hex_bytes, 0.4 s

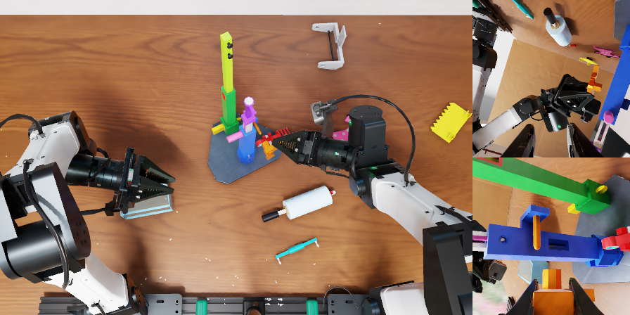R 91 771 303, -86 39 34, 47 86 18, 18. L -136 749 209, 93 36 -8, -5 32 95, 21. Camera 909, 0 94 33, 100 0 0

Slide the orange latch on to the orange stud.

81C7F68318057F2807FFF800800800800800800C62
